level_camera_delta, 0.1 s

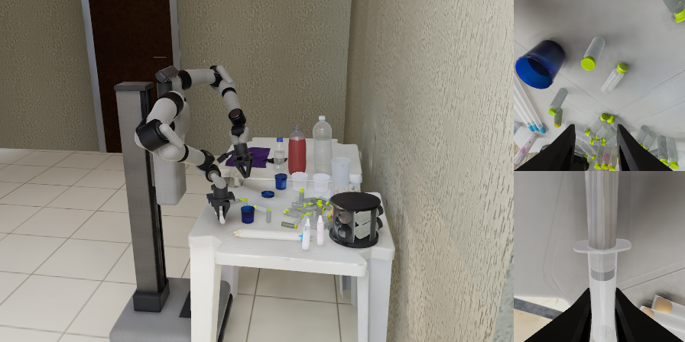R -140 778 1608, -1 100 2, 97 0 24, 17. L -44 674 1798, 20 94 -26, 22 21 95, 32. Camera 832, 0 34 94, 100 0 0

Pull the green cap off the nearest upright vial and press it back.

R489521503498501502494 L500509490514509508501
